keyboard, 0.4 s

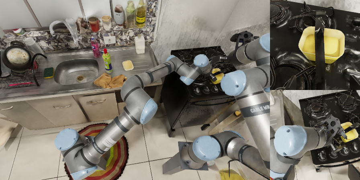R 462 553 541, 3 86 51, 100 1 -8, 88. L 567 838 703, 57 77 28, 45 -1 -89, 88. Camera 1159, 1 83 56, 100 -1 0

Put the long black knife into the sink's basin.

L> r1
